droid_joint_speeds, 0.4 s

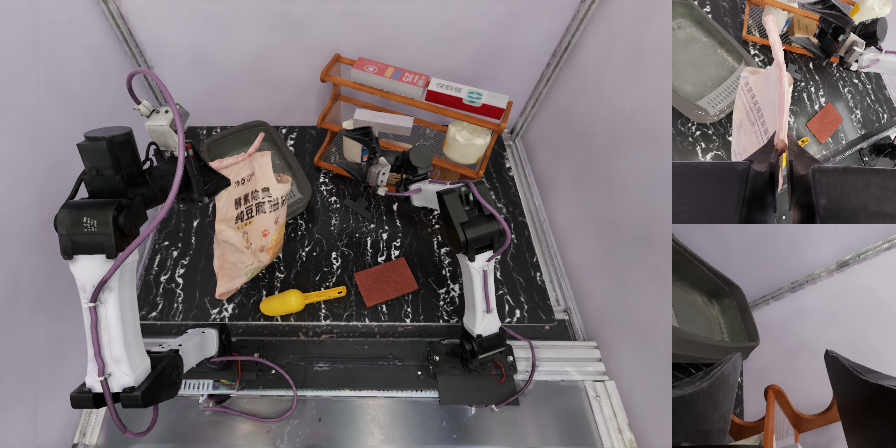R joints 19 129 81 78 -69 -43, 466 13 238, 0 98 18, 33 -17 93, 75. L joints 1 65 104 -70 29 -5, 232 227 418, 77 -47 -44, -35 -88 33, 5. Camera -174 4 948, 51 2 -86, 1 -100 -2

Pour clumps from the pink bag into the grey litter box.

[0.08, 0.07, 0.02, 0.11, -0.01, -0.02, 0.12, 0.05, 0.09, 0.30, -0.27, -0.08, 0.01, 1.00]
